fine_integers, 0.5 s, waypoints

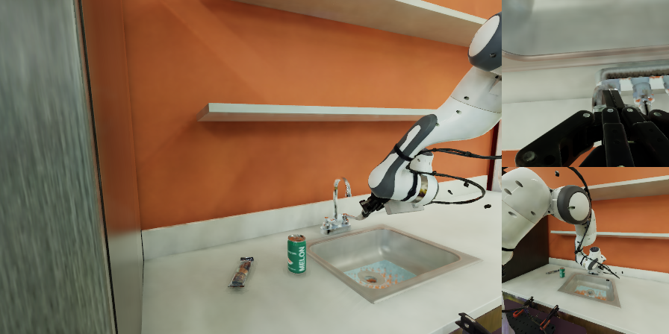R 649 -314 95, 63 -8 -77, 12 99 -1, 0. Camera -45 457 415, 92 -38 -13, -38 -92 -3
64858,-31415,9494,1436,24514,-618,11

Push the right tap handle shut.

69607,-38014,9076,1282,25368,-368,2
